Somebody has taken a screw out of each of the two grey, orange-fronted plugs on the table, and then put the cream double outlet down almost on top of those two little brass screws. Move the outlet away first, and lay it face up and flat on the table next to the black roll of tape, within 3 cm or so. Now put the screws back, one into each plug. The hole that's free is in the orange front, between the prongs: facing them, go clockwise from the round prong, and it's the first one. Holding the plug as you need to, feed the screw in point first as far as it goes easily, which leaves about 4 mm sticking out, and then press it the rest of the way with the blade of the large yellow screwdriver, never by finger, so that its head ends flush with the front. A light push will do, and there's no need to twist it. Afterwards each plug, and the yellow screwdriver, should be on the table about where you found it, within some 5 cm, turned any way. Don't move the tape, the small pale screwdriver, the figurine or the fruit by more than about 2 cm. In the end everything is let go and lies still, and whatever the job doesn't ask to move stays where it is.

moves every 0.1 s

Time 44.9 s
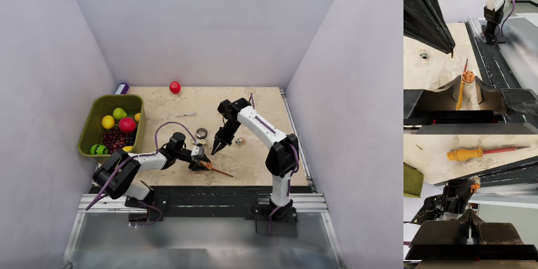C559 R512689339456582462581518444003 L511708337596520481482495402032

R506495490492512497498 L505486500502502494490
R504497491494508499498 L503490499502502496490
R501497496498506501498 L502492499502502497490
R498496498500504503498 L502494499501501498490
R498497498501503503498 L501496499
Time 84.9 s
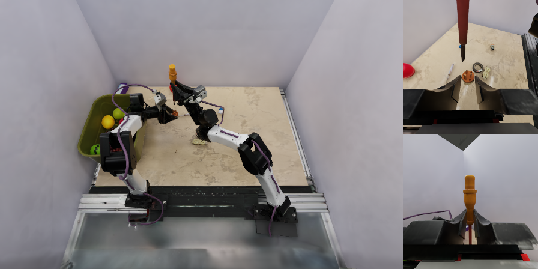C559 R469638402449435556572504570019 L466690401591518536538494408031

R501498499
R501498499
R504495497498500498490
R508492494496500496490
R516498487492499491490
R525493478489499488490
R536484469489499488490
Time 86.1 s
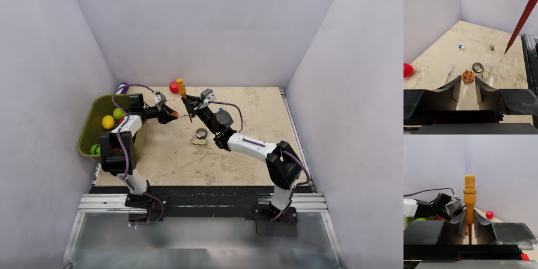C559 R481651390433470568571501571019 L466690401591518536538494408031

R522516480488499487490
R524509478489499488490
R522505481491499490490
R524508479490500489490
R523512479489500488490
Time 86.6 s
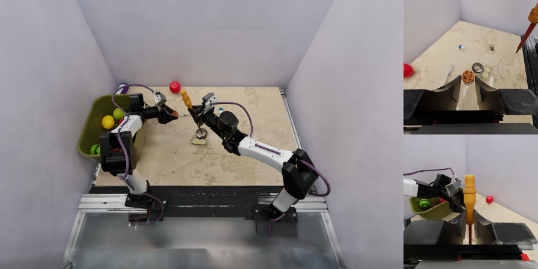C559 R488660383428492569569500572019 L466690401591518536538494408031

R521515481490500489490
R520520479489499488490
R520522479489499487490
R518519480491499489490
R518521479491499488490
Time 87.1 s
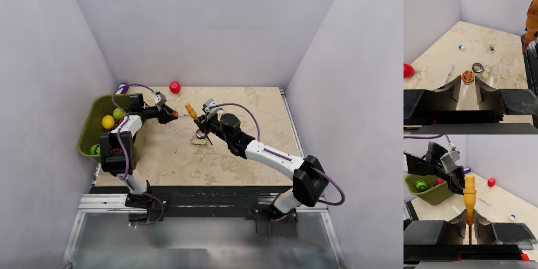C559 R494673376428517567568500573019 L466690401591518536538494408031

R517523478490499488490
R515520479491499489490
R514524478490499489490
R513526478490499488490
R512525479491499489490
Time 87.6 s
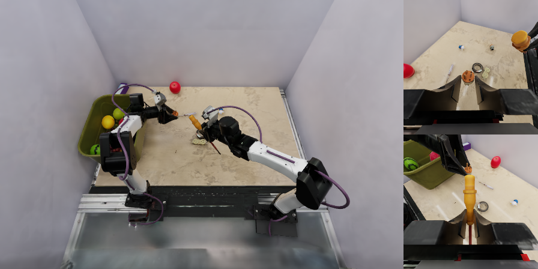C559 R500685370432536563568500573019 L466690401591518536538494408031

R511528477491499488490
R510530477491499488490
R509530478491499488490
R509533480491499488490
R508537482490500487490
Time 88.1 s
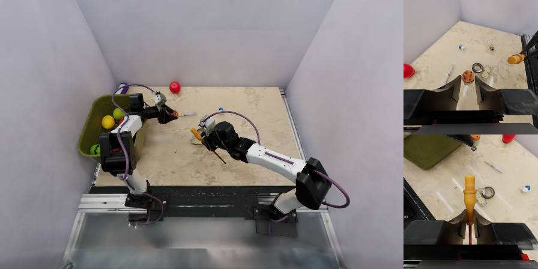C559 R503698361437556554565500576019 L466690401591518536538494408031

R508543482490500486490
R508548482489500485490
R509549482489501485490
R509546483489501485490
R508545485491501487490
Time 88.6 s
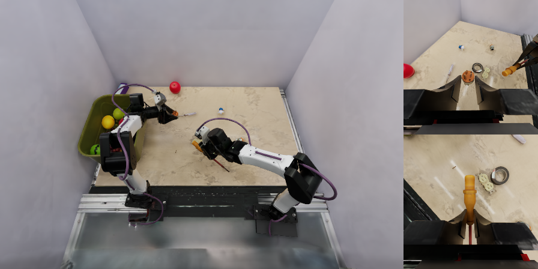C559 R506715354447574542563501578019 L466690401591518536538494408031

R508542487493502489490
R506535490495502491490
R505529494497503494490
R502522499499503497490
R501518501501503499490
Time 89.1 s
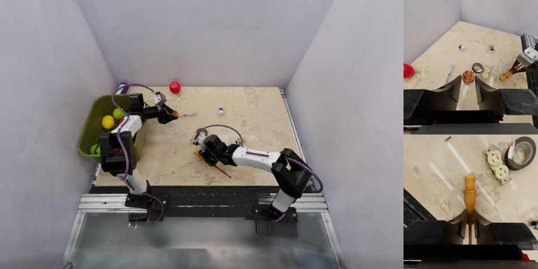C559 R508729349455582535562501579019 L466690401591518536538494408031

R499513503502503500490
R497506505503503501490
R496503506504503502490
R496503506504503502490
R497506505503503502490
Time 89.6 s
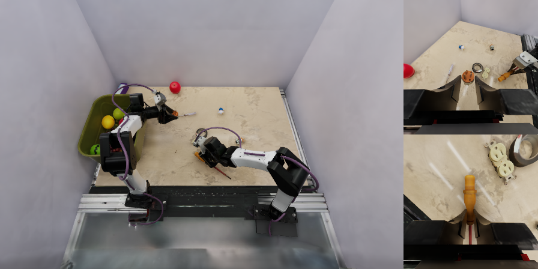C559 R509733349455582535562501579019 L466690401591518536538494408031

R498508505503503501490
R498507504503503501490
R497503505503503501490
R499503504502503501490
R500502503502503500490
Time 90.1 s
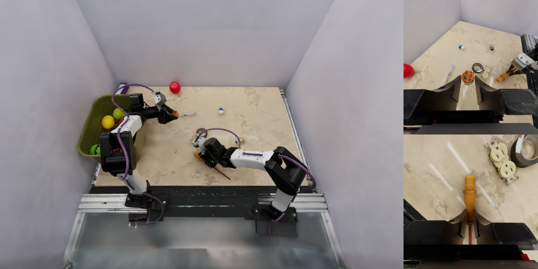C559 R508734350454581536562501579019 L466690401591518536538494408031

R500502502502503500490
R501502502502503500490
R501502502501503499490
R501502502
R501502501
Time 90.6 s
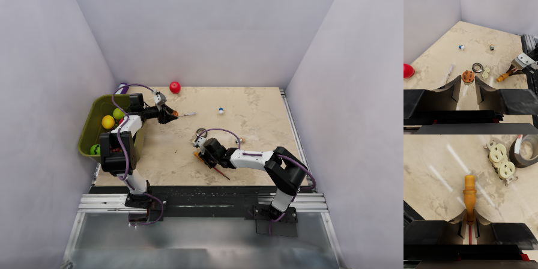C559 R508734350454581537563500578019 L466690401591518536538494408031

R501501501
R502501501
R502501501
R502501501
R501497501501500500516
R499493501502500501516
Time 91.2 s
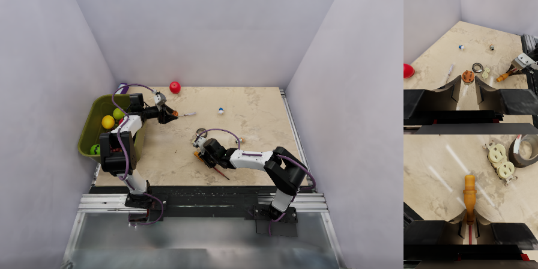C559 R507734350455581538564500577019 L466690401591518536538494408031

R497478503504500505515 L509500495504504505490
R494463504506500508500 L519499490508508509490
R493459504507499509500 L520498489508509510490
R494451505508499511500 L526495487512511513490
R497449505508500512500 L526494487515512515490
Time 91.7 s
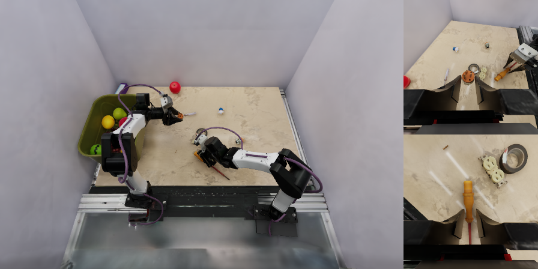C559 R507728352452576543565498576033 L474689396594522527527503404031

R510454508504504511500 L529497485516513518490
R521459509501507510500 L531499483517514519490
R535467512497510509500 L528502485516513519490
R543475512494512508500 L522504487515511518490
R544481508492511507500 L518504490513509516490
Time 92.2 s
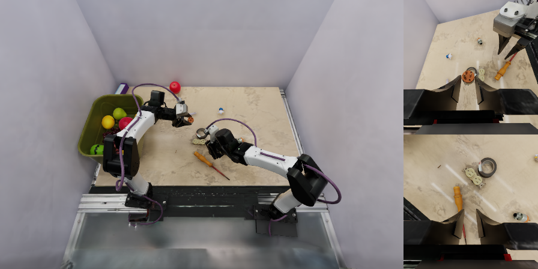C559 R516716359452571552575502566033 L488688389593535513504523403031

R542483505491510507500 L517504491513509516490
R541482503490510508500 L518504491513509515490
R541482503490510508500 L519503491513509515490
R541481503490510508500 L520504492513509515490
R540479503491510509500 L520505492513509515490
